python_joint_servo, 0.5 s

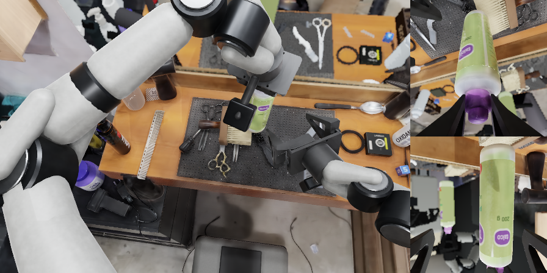R joints -74 74 -92 -144 -107 2 -34, 383 -27 201, 80 44 -40, -48 88 0, 89. L joints -77 42 -46 -102 -19 -64 -82, 434 37 280, 31 -12 -94, 36 93 0, 26. Camera 125 80 726, 38 11 -92, 13 -99 -7
right.servo_j([-1.295, 1.294, -1.610, -2.511, -1.866, 0.040, -0.586])
right.gripper.move(0.089)
left.servo_j([-1.352, 0.739, -0.811, -1.785, -0.332, -1.109, -1.429])
left.gripper.move(0.026)

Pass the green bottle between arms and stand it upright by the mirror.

right.servo_j([-1.351, 1.265, -1.665, -2.479, -1.861, 0.081, -0.578])
left.servo_j([-1.379, 0.665, -0.830, -1.727, -0.371, -1.140, -1.392])
left.gripper.move(0.000)
